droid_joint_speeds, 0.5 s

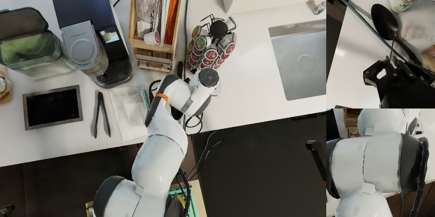R joints -9 25 -25 -111 19 136 16, 535 -340 37, 6 1 -100, 89 46 5, 22. Camera 355 -159 1028, 13 -3 -99, -20 -98 0

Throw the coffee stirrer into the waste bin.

[-0.01, 0.04, 0.02, 0.00, 0.03, 0.04, -0.02, 0.75]
